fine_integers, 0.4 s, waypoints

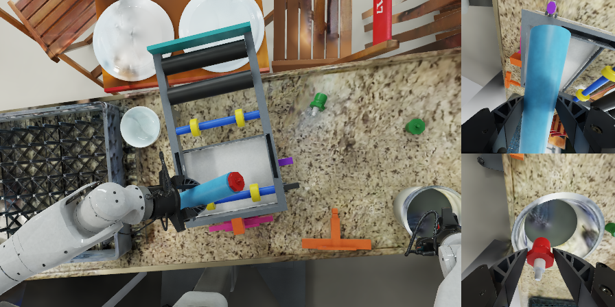R 285 -648 158, 6 -25 -97, 98 20 1, 45. L 369 -28 244, 1 -58 -81, 88 39 -27, 53. Camera 476 -204 1101, 0 12 -99, 1 -99 -12
28459,-64810,15785,18476,22671,-2386,4450,36873,-2824,24376,13963,23334,-7430,5312

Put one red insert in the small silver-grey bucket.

28414,-64798,15697,18478,22665,-2373,0,36632,-3122,24313,18628,18562,-6106,1067
